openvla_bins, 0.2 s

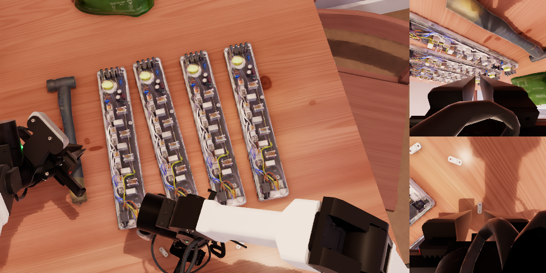R -16 199 1076, 1 32 95, -42 86 -28, 20. L -233 27 1045, 48 -21 85, -71 -66 24, 7. Camera 1113, 0 -32 -95

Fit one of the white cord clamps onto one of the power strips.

128 132 132 128 128 128 59 128 128 128 128 128 128 21
